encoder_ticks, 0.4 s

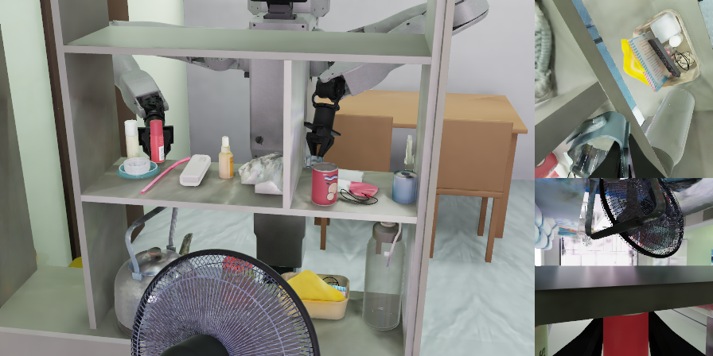R joints -50 -99 76 138 98 -1 22, 464 -298 420, 87 31 -38, -34 94 -1, 34. L joints -42 128 35 -140 25 43 28, 439 149 423, 49 -12 -86, -74 46 -49, 6. Camera 2165 284 1066, -92 -14 -37, -16 99 0
1482,925,2908,3624,3161,2040,2298,34,1571,3504,2443,459,2338,2534,2367,6

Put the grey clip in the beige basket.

1481,925,2909,3623,3160,2042,2296,24,1577,3506,2446,458,2342,2533,2369,0
